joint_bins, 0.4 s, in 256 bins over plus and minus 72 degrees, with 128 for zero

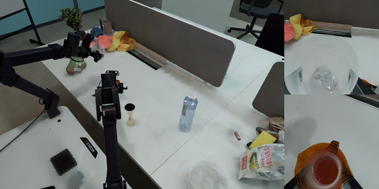R joints 60 136 99 4 12 5, 359 226 51, 57 60 -56, 72 -69 0, 51. L joints 9 58 46 -13 2 1, 353 356 226, 89 12 -45, 13 -99 0, 76. Camera -101 -564 838, 47 55 -69, 76 -65 0

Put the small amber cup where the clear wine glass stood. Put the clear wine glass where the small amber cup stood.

128 131 126 132 128 128 46 128 128 128 128 128 128 104
